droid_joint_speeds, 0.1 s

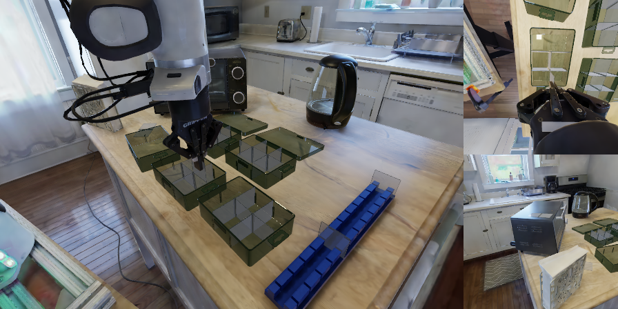R joints -48 -6 8 -152 3 147 64, 327 -274 93, 2 -1 -100, 96 -28 3, 2. Camera 9 -560 384, 71 45 -54, 52 -85 -4

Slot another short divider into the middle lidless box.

[0.00, 0.02, 0.00, 0.00, 0.00, 0.02, 0.00, 1.00]
